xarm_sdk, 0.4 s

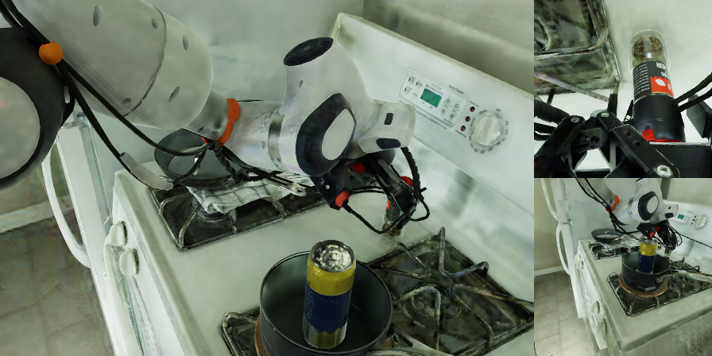R 807 1 83, 51 -20 -84, 38 93 0, 66. Camera 216 -362 594, 51 63 -58, 78 -63 0
arm.set_servo_cartesian([806.6, 0.6, 83.3, 179.9, 33.0, 157.8])
arm.set_gripper_position(637)

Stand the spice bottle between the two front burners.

arm.set_servo_cartesian([808.1, 1.0, 82.8, 179.7, 33.3, 157.8])
arm.set_gripper_position(600)
